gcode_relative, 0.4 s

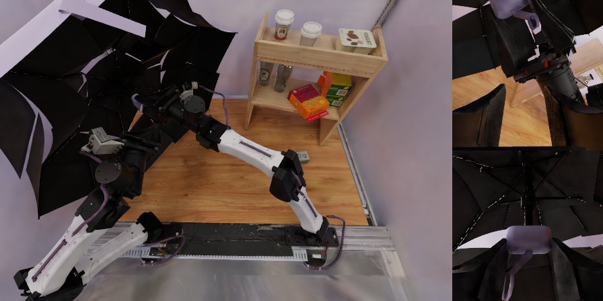R 325 286 403, 49 85 17, 7 15 -99, 48. L 231 244 384, 99 9 5, 2 -66 75, 42. Camera -114 13 855, 51 2 -86, 2 -100 -1

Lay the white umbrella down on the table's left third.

T1 G91 G1 X18.0 Y-17.3 Z-8.6 A-5.2 B-10.4 C-6.2 S5.8
T2 G91 G1 X-8.4 Y-15.3 Z-20.3 A11.6 B8.0 C-6.7 S46.9
